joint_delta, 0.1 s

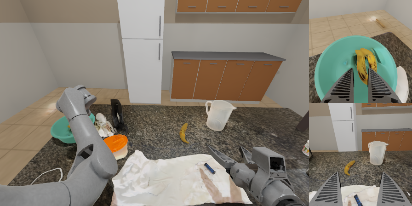R joints -144 5 8 -167 5 -25 7, 208 -256 190, 92 0 -39, 0 -100 -2, 119. L joints 39 -16 -35 -102 -24 67 63, 455 498 89, 36 51 -79, 88 -47 10, 42. Base. Camera -115 23 612, 84 1 -54, 1 -100 0

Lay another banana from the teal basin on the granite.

L406506433620556493501501 B500500500
